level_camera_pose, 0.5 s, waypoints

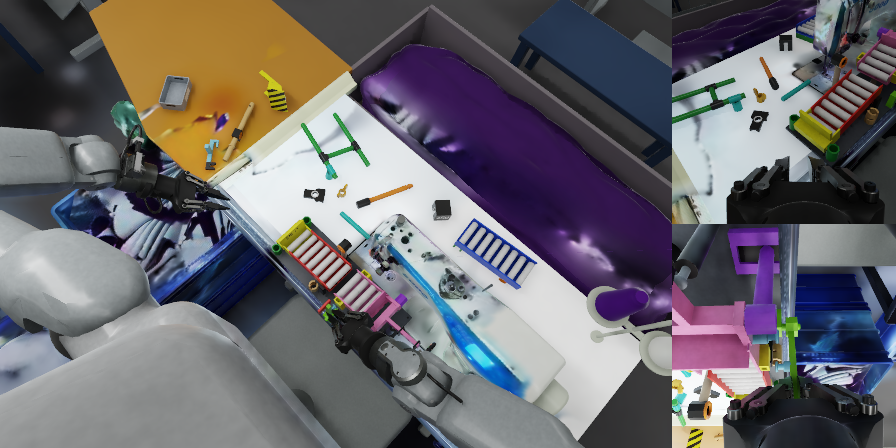R -14 987 152, -50 71 50, -70 2 -72, 8. L -255 938 394, 74 67 2, 3 0 -100, 22. Camera 1086, 0 94 34, 100 0 0
R497747288450571550430502428008 L436734349574567502503500400022

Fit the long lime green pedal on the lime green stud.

R498747289450570551430502429000 L436734349574567502503500400023
